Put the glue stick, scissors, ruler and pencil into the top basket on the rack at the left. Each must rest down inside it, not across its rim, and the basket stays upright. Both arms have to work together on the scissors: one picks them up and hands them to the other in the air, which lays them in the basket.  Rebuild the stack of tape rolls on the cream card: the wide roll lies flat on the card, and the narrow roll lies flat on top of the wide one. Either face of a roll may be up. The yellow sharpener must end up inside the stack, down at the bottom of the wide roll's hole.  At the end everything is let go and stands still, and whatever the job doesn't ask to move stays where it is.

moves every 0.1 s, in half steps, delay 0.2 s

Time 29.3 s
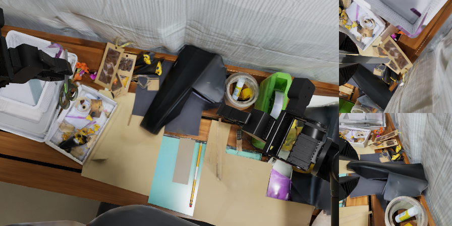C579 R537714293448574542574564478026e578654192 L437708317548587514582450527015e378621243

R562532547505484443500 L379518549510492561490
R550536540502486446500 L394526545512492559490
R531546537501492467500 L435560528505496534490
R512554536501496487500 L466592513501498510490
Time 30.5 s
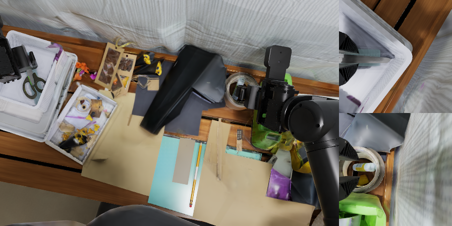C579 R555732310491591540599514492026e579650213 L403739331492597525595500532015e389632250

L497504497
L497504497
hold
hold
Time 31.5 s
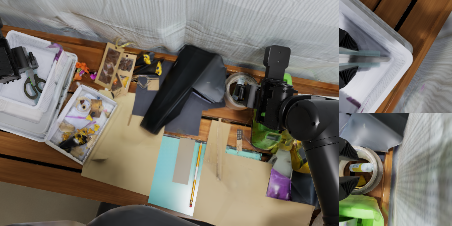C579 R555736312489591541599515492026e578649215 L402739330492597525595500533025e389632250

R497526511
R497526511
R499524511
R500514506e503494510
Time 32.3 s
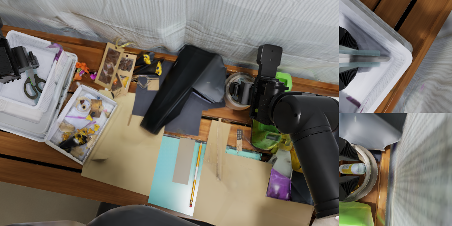C579 R554743316489591541599515492024e575648221 L403738331492597524594500533027e388631250

R497500497500500500491 L499386496
R497484495500498500491 L512394491504510499513
R498466494500500500491e522496490 L529420476505516497513
R501436498 L561456440507536488510
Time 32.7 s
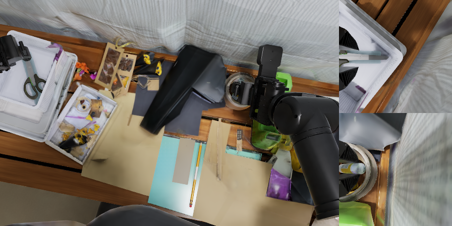C579 R553742315489591541599515492018e576648220 L404718331493596526595499531030e380621246

R499418496 L583474424514554482500
R493408496 L596490402514562482500e474470433
R494410493 L602494396514564482500e485490428
R478434481502502508490 L607492397513562480500
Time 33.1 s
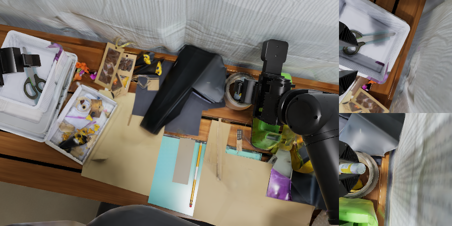C579 R553730313490591540599515492018e580647216 L417710321511594534599488503040e373611240

R461456469502504516490 L609490398515562479500
R430482440500506525490 L609490398515562479500
R410492427502510531490 L609492396513562480500
R397498416501510535490 L611492396513564480500
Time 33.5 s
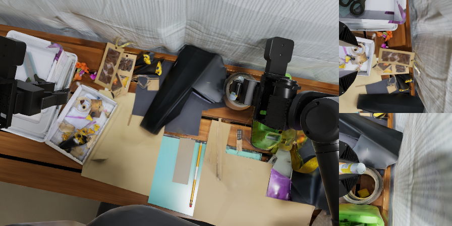C579 R544717307482589542596525489018e580650207 L442708300543584532584477450040e370608229

R395496417501510535490 L610492394513564478500
R393494419501512535490 L613502403513562478500e508518529
R393494417500512537490 L614512415513558480500e520550528
R397494418501510535490 L616532448508532490500
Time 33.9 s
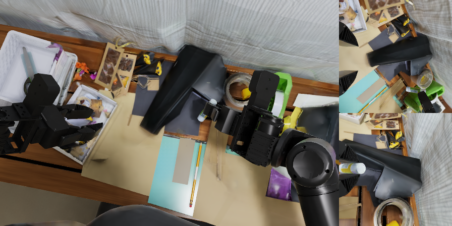C579 R523717291464582545586548483018e574655189 L465706280566573515548474416040e371610230

R404494422501510533490 L620548470501508496500
R426496441500506525490 L598538486
R452498461500504515490 L564526497
R482496486500504506490 L525516501
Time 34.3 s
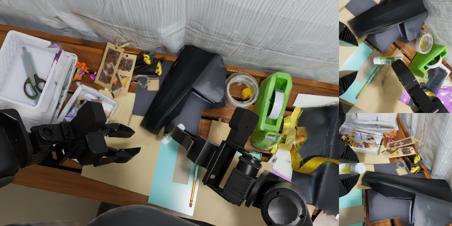C579 R504716276449571548572566478018e568655174 L487714271572569508535475410040e378625230

R493496496 L510506499
R501496502
hold
L499504496
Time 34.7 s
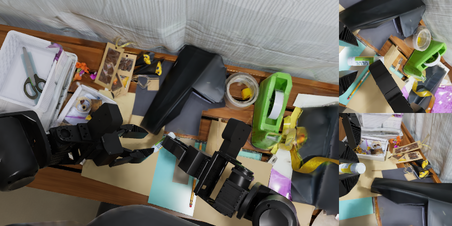C579 R502716274448570548570568477018e566655170 L490715272572569508535475410040e382630229

L499502496
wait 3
L509506495
L517512495
L526522497498498501500
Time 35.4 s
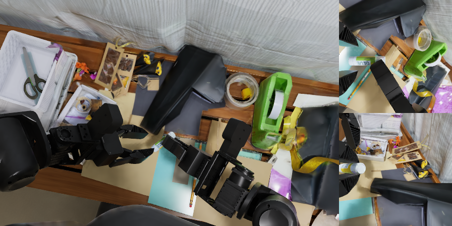C579 R502716274448570549570568477018e566655170 L491716272571569508535475410040e383631229

L530526502
L528522503
L522520504
L511512503500500500467
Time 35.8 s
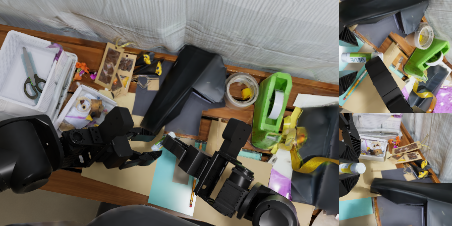C579 R502716274448570549570568477018e566655170 L496721271571570508536474410040e387636228

L502502501499500498467
L499500502500500500475
L500498500500500500490
L500498500500500500490
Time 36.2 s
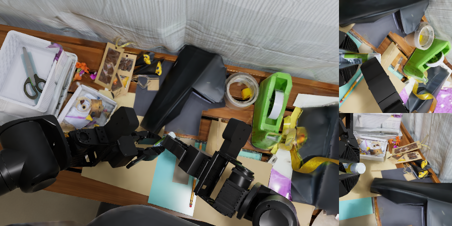C579 R502716274448570549570568477018e566655170 L498722271571569509536474410017e389638228

L500498500500500500490
R500500500502498499516
R500500500500498500516
R500500500500500500513
R500502500500500500506
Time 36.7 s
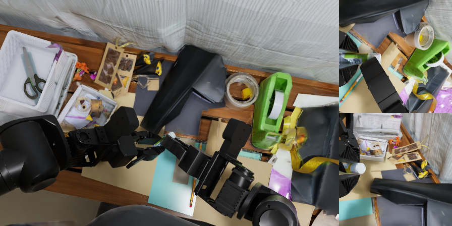C579 R502715274448570549570568477027e566655170 L498722271572569509536474410017e389638228

R512490491 L483486498
R522476482 L468472498
R537470482501496496514 L433462520497488505490
R551476488500492492514 L403460539494476510490
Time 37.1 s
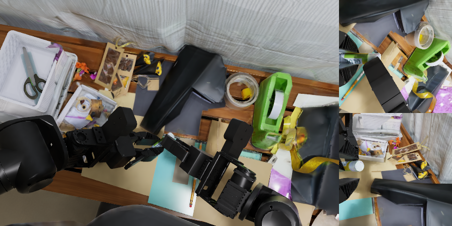C579 R503712272447569549569569478033e569654170 L495719270572569508536473410017e385634228

R555486510504474484511 L387474564492462517490
R560498529507458473500 L385490579489452522490
R572510551510448466500 L381494588487448522490
R573518557511444464500 L381494590487448522490e500500477
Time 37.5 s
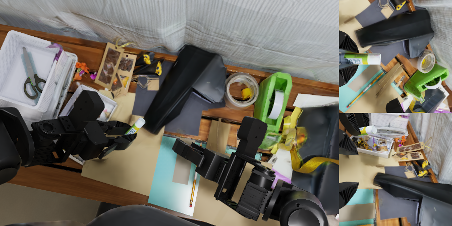C579 R514710272447575540579560492046e578651177 L474714282560577520560472425017e378625227

R579522564510444462500 L380494592489448522490e511518478
R576520560509442462500 L380494594489446520490
R576520560509442462500 L379492597489446522490
R578520560508442461500 L380492599489446522490
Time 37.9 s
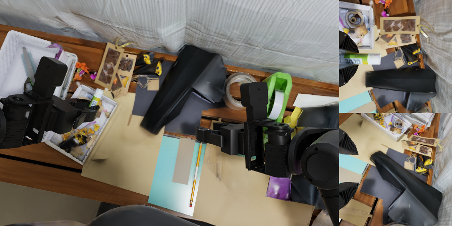C579 R528715283454585525587538531046e591645202 L450713298537588530587478456017e379625225

R577522556508442461500 L381490598489446520490
R579522555508442461500 L381492598489446520490
R571528547507446463500 L395500588489448520490
R559530542507450465500 L409512576488450518490
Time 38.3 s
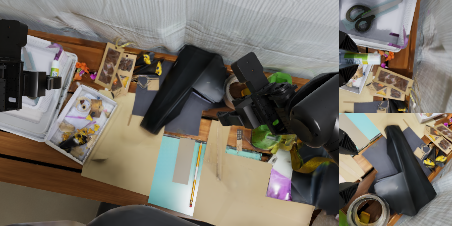C579 R543719295469594515573513567046e597632223 L424712317510595530599491494017e383631232

R537542529504468478500 L443550551492470510490
R525552522501484489500 L467582532499488502490
R513554511498496494500 L489602507
R502548508 L498602501
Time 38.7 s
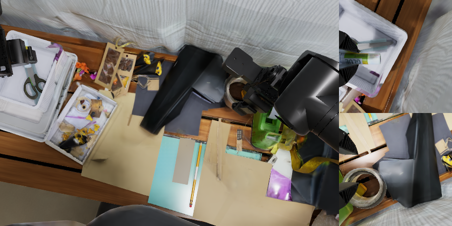C579 R551727302481597512555500584046e595626233 L411721328496596527599500517017e388635241

R498528501 L505578497
R503512497 L505556497
R504502501 L502526501
L504510501
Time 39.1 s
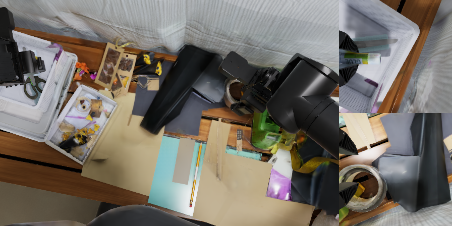C579 R550733303483598512555500584046e592628235 L410736328496596526599500517017e392638243

L503500503
hold
hold
hold
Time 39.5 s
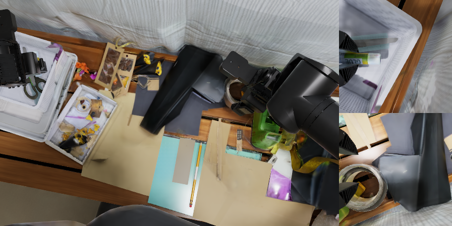C579 R551733303483598512555500584046e592628235 L410738328496596526598500517017e393639244

L502502499500500500514
L500502500500500500512
L500500500500500500510
hold
L500480500
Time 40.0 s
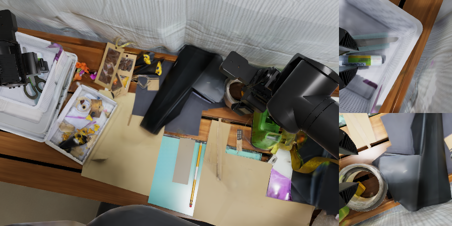C579 R551733303483598512555500584046e592628235 L410738328496597526598500517027e393639244

L500462500
L496420501
L496388501
L512396492501504502490
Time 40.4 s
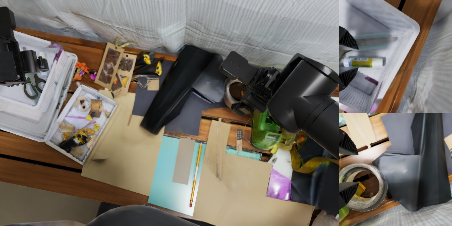C579 R551733303483598512555499584046e592628235 L411730327496597525598499518028e391638243

L529422478499506502490
L565464447494510500492
L588488433494512500500
L608508417491514498500
